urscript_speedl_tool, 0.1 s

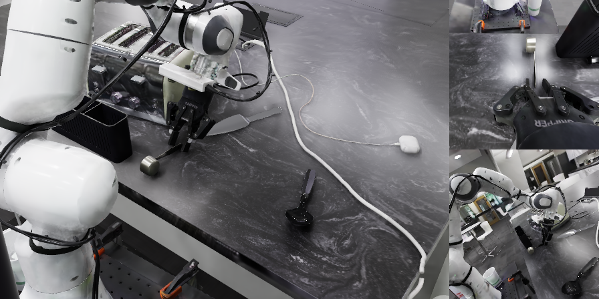R -113 723 983, -36 81 -46, -79 0 62, 40. Camera 738, 0 60 80, 100 0 0

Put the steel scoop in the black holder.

speedl(in_tool([0.005, 0.001, 0.001, 0.00, 0.00, 0.00]), a=5)
rq_move(255)
